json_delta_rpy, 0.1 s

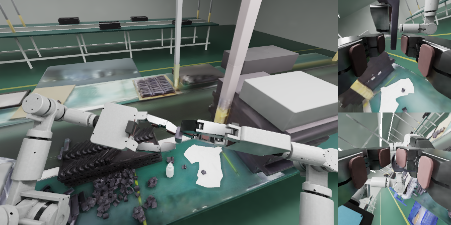R 425 -36 448, 18 98 10, 51 -1 -86, 17. L 443 -20 372, -19 -98 -9, -82 21 -53, 44. Base. Camera 58 1 789, 79 0 -61, 1 -100 1

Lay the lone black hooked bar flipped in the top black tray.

{"left": {"position": {"x": -0.2, "y": -0.3, "z": -0.2}, "grip": 0.39}}
